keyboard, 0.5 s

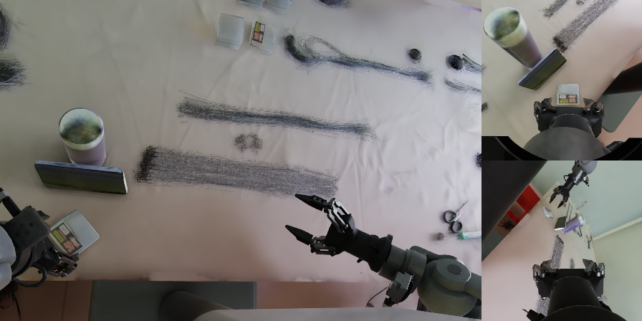R 333 683 103, -76 45 46, -11 -79 60, 89. L -100 778 51, 23 95 19, 65 0 -76, 89. Camera 850, 30 92 27, 95 -31 0

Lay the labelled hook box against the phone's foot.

L> d10 f30 w4
